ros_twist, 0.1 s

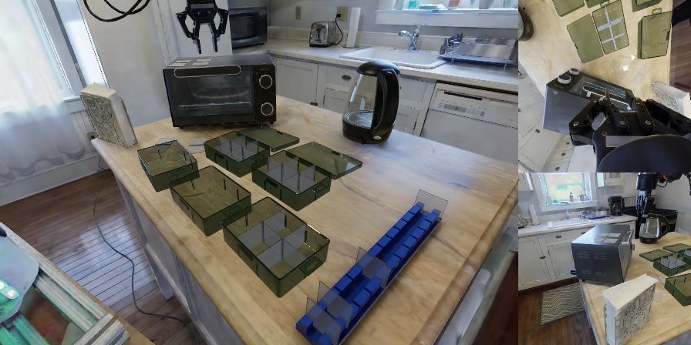R 640 -1 271, 5 4 -100, -82 57 -2, 43. Camera 9 -560 384, 71 45 -54, 52 -85 -4

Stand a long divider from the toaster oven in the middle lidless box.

twist: {linear: {x: 0.085, y: 0.097, z: 0.001}, angular: {x: 0.01, y: 0.01, z: -0.34}}
gripper: {position: 0.047}
